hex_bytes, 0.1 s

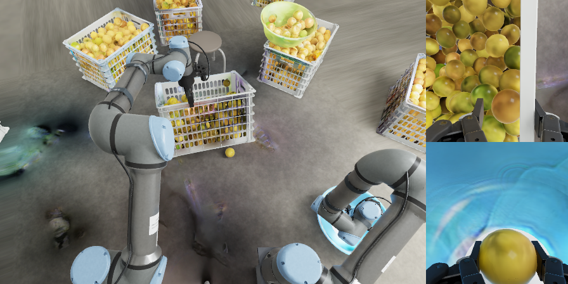R 728 1287 359, 27 95 16, 49 1 -87, 55. L -95 937 825, 11 98 -14, 22 -16 -96, 52. Camera 1331, 1 84 54, 100 -1 0

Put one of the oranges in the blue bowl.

7ED806833800800800D4B8008008008008008006D4
